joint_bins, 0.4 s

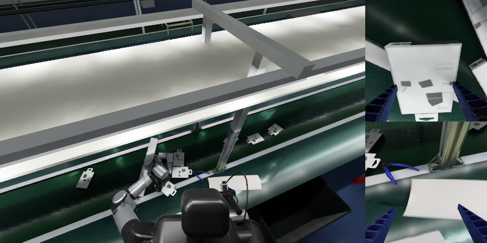R joints 25 -12 8 -135 -12 48 -93, 336 -216 88, 80 12 -59, 14 -99 -2, 103. L joints -47 43 -42 -89 58 91 -8, 376 186 47, 0 0 -100, 81 -59 0, 88. Camera -50 38 1284, 65 0 -76, -2 -100 -2

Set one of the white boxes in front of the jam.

128 128 128 128 128 128 128 255 123 128 115 118 130 128 170 202
